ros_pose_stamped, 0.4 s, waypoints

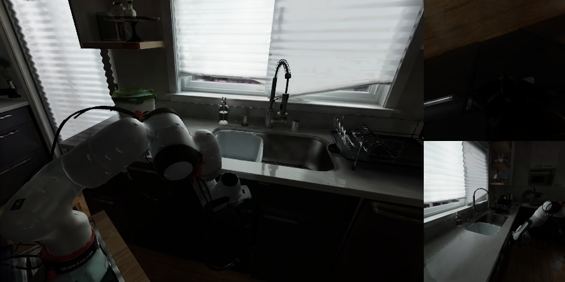R 631 -75 -252, 33 20 -92, -29 95 10, 0. Camera 26 -581 568, 60 66 -46, 74 -68 0
pose: {position: {x: 0.6311, y: -0.0747, z: -0.2522}, orientation: {x: -0.135, y: 0.971, z: 0.078, w: 0.180}}
gripper: {position: 0.0005}

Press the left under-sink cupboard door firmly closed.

pose: {position: {x: 0.6467, y: -0.0687, z: -0.2558}, orientation: {x: -0.137, y: 0.972, z: 0.080, w: 0.175}}
gripper: {position: 0.0002}
